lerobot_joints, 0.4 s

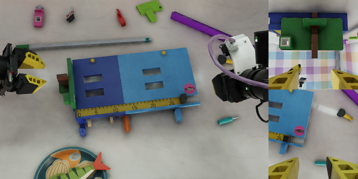R joints 8 76 66 -50 -7 -11, 324 -248 178, 47 18 -87, 34 -94 -1, 34. L joints 4 110 78 -54 58 -95, 373 191 123, 9 -84 -54, 99 12 -1, 40. Camera 3 2 859, 40 -5 -91, -3 -100 4
{"right_j1.pos": 7.5, "right_j2.pos": 76.3, "right_j3.pos": 66.1, "right_j4.pos": -50.5, "right_j5.pos": -6.7, "right_j6.pos": -10.8, "right_grip.pos": 36, "left_j1.pos": 4.4, "left_j2.pos": 109.7, "left_j3.pos": 77.9, "left_j4.pos": -53.8, "left_j5.pos": 58.1, "left_j6.pos": -95.3, "left_grip.pos": 43}

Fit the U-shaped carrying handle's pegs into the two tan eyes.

{"right_j1.pos": 7.5, "right_j2.pos": 76.3, "right_j3.pos": 66.1, "right_j4.pos": -50.5, "right_j5.pos": -6.7, "right_j6.pos": -10.8, "right_grip.pos": 37, "left_j1.pos": 7.3, "left_j2.pos": 111.8, "left_j3.pos": 81.7, "left_j4.pos": -52.0, "left_j5.pos": 52.3, "left_j6.pos": -78.9, "left_grip.pos": 99}
